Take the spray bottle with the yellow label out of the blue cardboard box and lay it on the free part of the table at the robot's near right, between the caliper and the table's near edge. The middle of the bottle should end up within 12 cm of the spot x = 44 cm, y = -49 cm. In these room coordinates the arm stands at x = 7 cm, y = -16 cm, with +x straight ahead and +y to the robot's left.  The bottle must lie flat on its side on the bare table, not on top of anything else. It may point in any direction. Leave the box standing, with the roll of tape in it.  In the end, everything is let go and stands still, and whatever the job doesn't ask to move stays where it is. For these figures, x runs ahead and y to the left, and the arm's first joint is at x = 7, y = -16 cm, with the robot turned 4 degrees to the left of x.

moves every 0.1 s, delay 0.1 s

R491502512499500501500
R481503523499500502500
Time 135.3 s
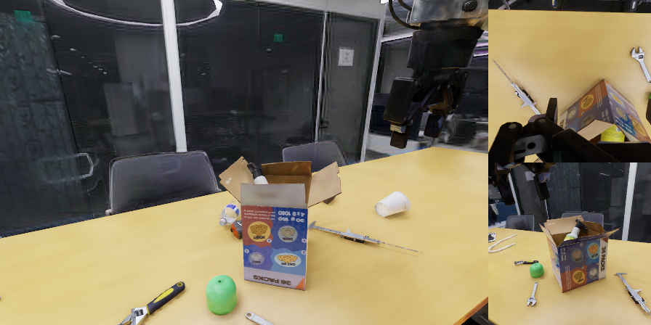C518 R569528345502599513411508456088e625474232

R473505534498500503500
R467505540497500504500
R463506543497500505500
R463505543496501505500
R463506543496501505500
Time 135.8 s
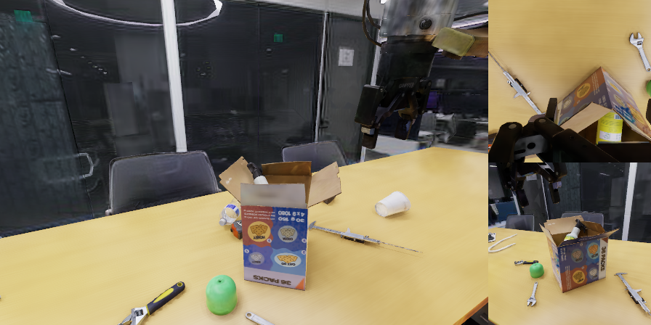C518 R561531356499599513411505454088e620467242

R463506543496501505500
R463506543497501506500
R464507543497501506500
R464508543497502506500
R465509543496501505500
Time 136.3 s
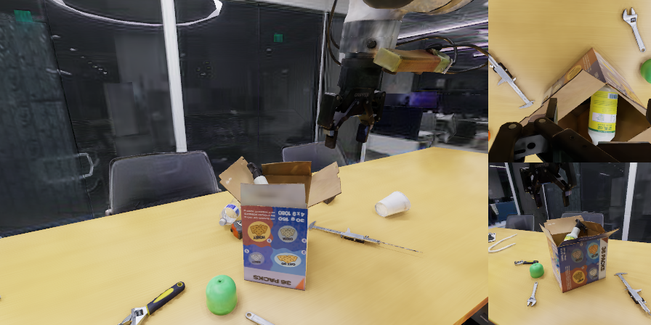C518 R549534370495599510411500454088e612459258

R465510543496501505500
R464511543497501506500
R464512543497501506500
R465513543497501506500
R467512540497500506500
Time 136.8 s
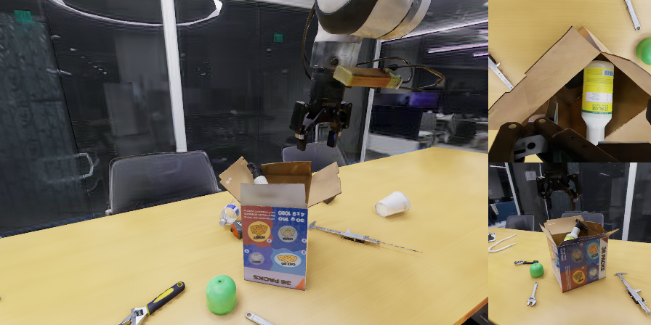C518 R538540383490599507411495454088e605456275

R470510536497500505500
R474508531498500505500
R480504523498499504500
R483502519499499504500
R485501516499499504500
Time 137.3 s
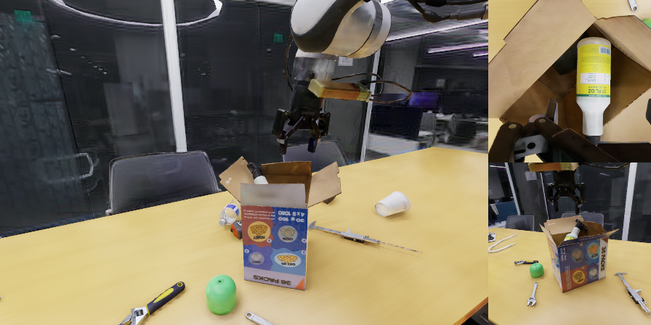C518 R530545394487599505411491456088e599457288

R486500515500499503500
R488501514500499503500
R488501513500499503500
R488501512499499503500
R488501511499499503500
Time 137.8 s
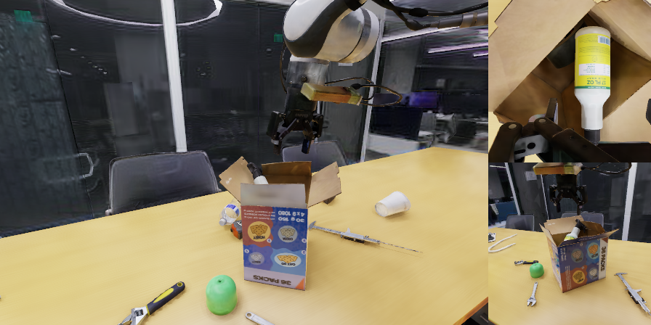C518 R527546398486599504411489456088e596458292

R488500511499499503500
R490499509500498503500
R492498506500498503500
R493497504500498503500
R494497503500499503500
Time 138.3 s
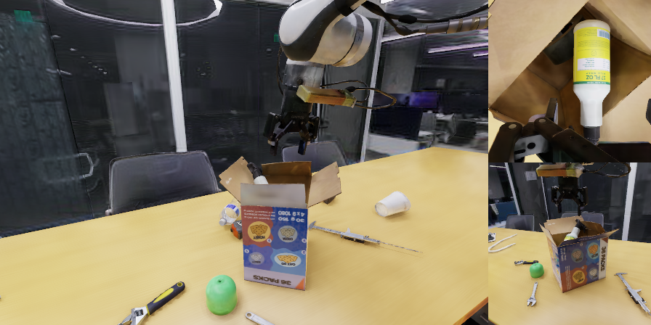C518 R526547400486599504411489456088e595458295

R495496503
R495497503
R496497503
R497499502
R499500502
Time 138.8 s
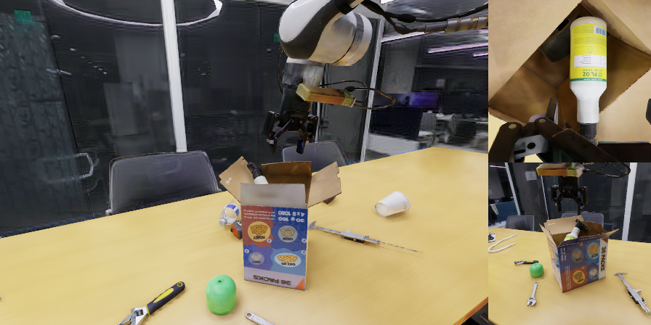C518 R525547400483599504411487455088e595458295

hold
hold
hold
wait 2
R497514500
R494529500499500500500
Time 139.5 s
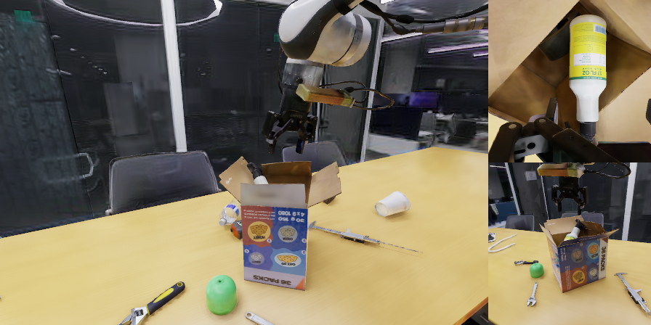C518 R524547401483598504412486455088e595459296

R492542500498500500500
R492551500
R492553499497499499500
R493552499
R492550498
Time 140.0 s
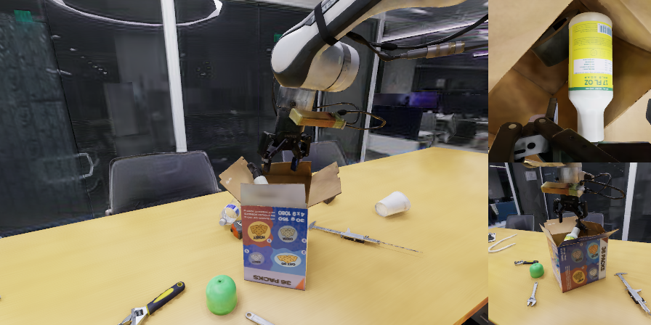C518 R521562402483599501412486455088e591461302

R492548498
R493543497
R494534496
R495527495
R496522495
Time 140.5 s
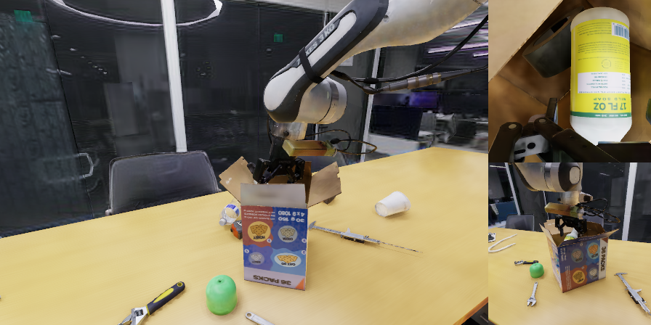C518 R519578403484599500412486455088e587464309

R496518495
R497516494
R497514494
R498512494
R498511494
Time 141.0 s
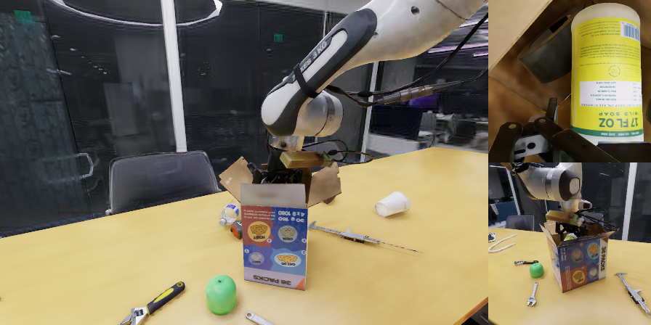C518 R517585403484599501412486455088e585466313

R498510494
R498510494
R498508493
R498505493
R499502493
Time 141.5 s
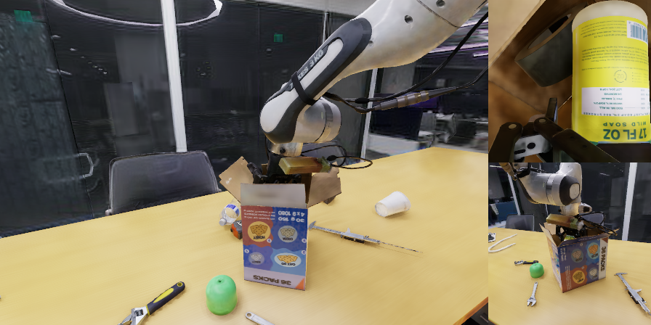C518 R517588403484599501412486455088e584467314

R499501493
R500500494
R500500494
R500500494
R501499495
R502498497
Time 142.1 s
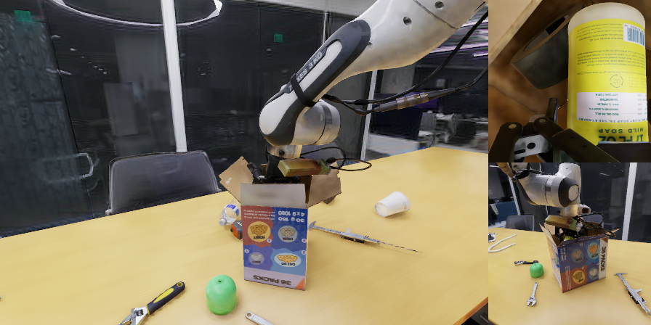C518 R516589402484599500412486455088e584467314

R503497498
R503497499
R503497499
R502497499
hold
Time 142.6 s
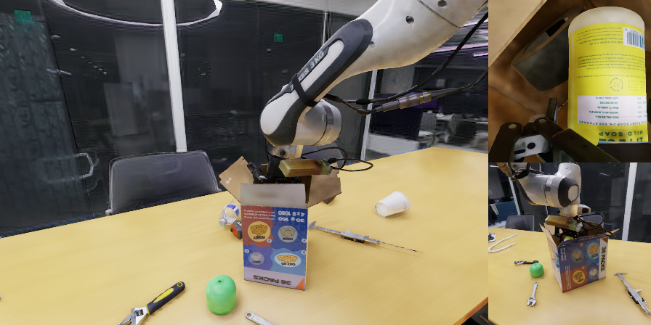C518 R517589402483599501412485455088e584467314

hold
hold
hold
hold
R500501501499500500460
R500501501499500500460
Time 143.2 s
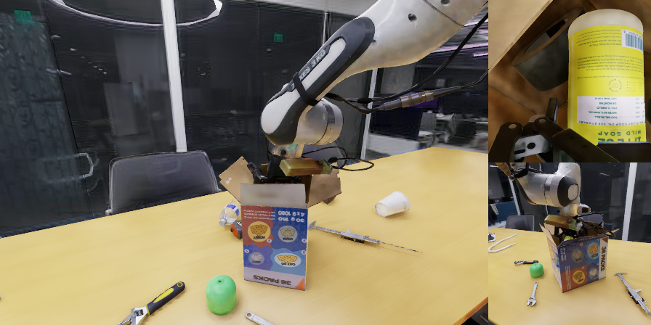C518 R517589402483599501412485455087e585467313

R500501501499500500460
R499501500499500500460
R499501500499500500460
R499501500499500500460
R499501500499500500460
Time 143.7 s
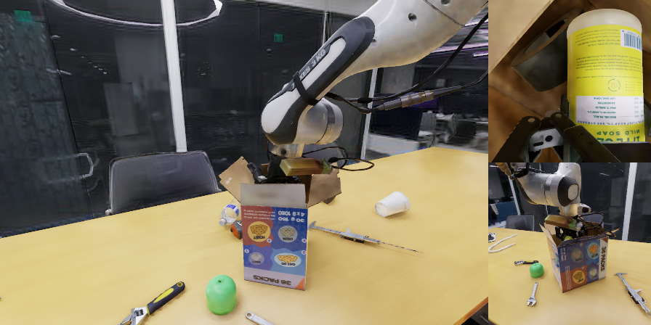C518 R517588402483599501412485455067e585467313

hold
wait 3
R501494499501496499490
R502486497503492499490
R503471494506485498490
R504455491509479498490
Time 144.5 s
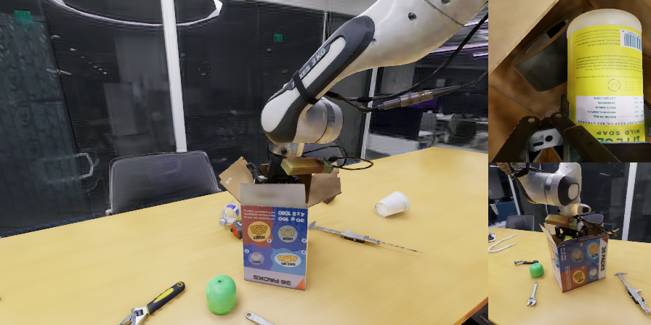C518 R517588401483599500414485451067e585466312

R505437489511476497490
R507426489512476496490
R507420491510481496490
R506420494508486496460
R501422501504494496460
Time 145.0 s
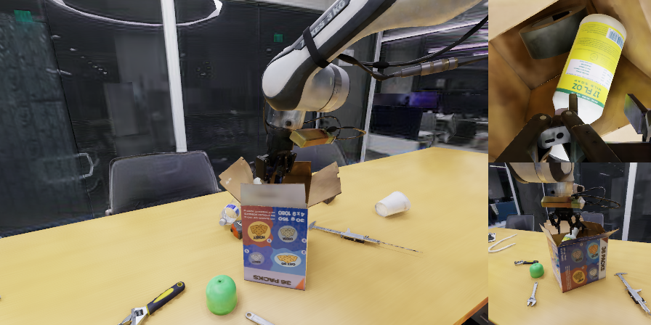C518 R515566398484599504430491429048e589461303

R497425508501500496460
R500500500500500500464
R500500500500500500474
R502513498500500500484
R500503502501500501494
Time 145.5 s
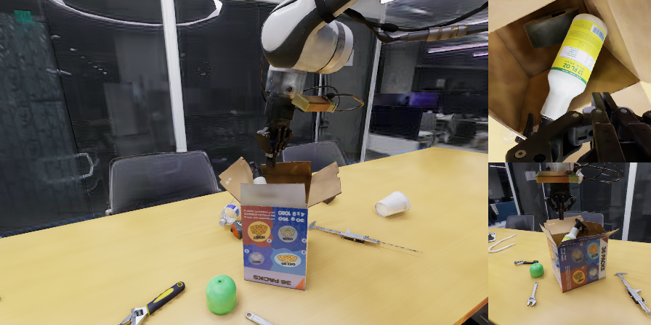C518 R515551396485599502433491426003e592460298

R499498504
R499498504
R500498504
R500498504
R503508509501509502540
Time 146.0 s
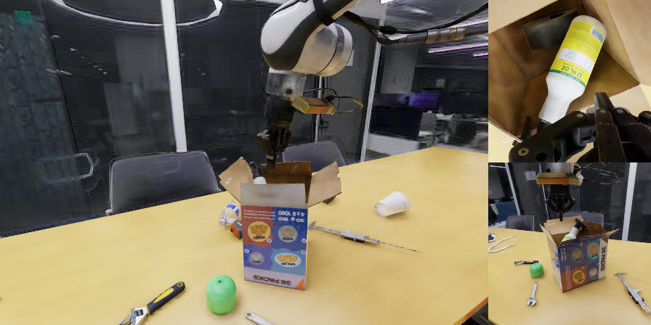C518 R515552396485599501433491426000e592460298

R507518513499517503540
R507519511499517502540
R507525511498518502540
R504526509498519502540
R502525508497519502540
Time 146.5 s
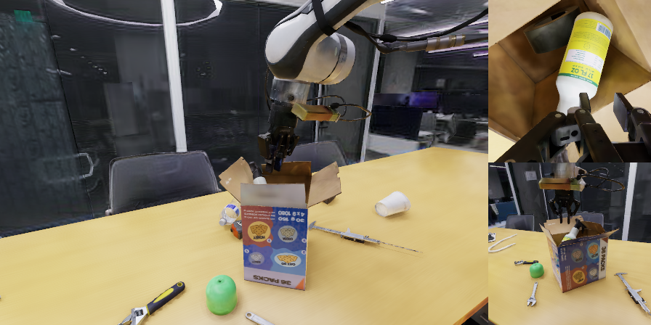C518 R517556400482598502424488436036e592460300

R502520506498516501539
R501518505498514501530
R500515504499513501520
R499514503499512501511
R499514503499511501500
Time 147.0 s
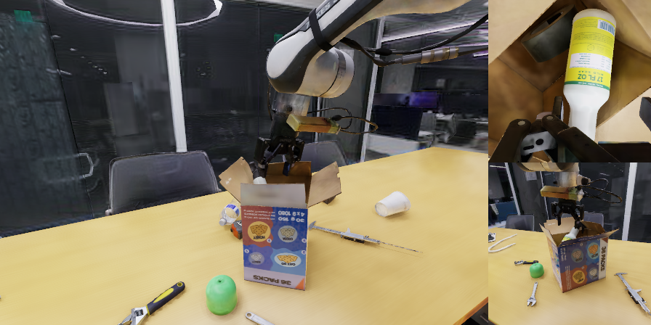C518 R518562401481598502415485449079e591461303

R499514503499511501500
R500514503499511501500
R500514502499510501500
R500511502500508500500
R500508501500506500500
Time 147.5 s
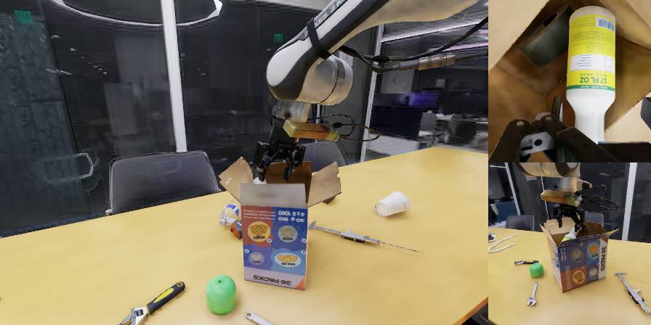C518 R517566402480598502411483457080e590462304

R500505501500504500500
R500504501500504500500
R500504501500504500500
R500504501500504500500
R500504500
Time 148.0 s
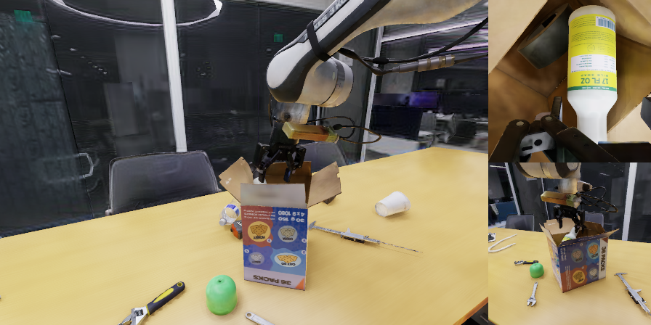C518 R517567402480598503410482460080e590462304

R499503499
R499502499
hold
hold
hold
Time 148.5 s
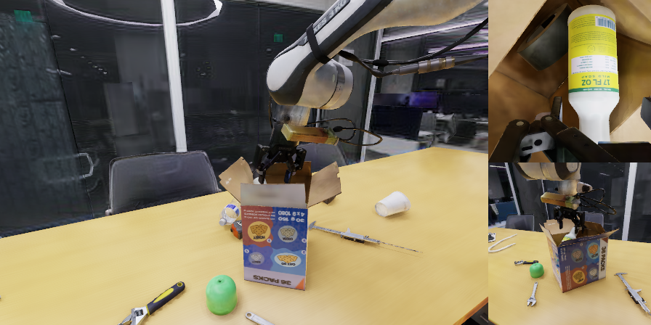C518 R517568402480598503409482462080e590462304

hold
hold
hold
R498514499500499499500
R496528498499498498500
R494539497498498498500
